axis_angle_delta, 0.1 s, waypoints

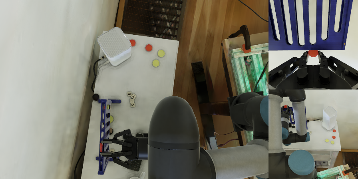R 560 19 259, 98 -21 2, 21 98 0, 29. Camera 440 -107 1088, -1 -6 -100, -98 18 0

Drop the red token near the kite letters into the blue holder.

position: 0.0 0.0 0.1; rotation: 0.60 0.80 0.03 0.1; gripper: 4.0
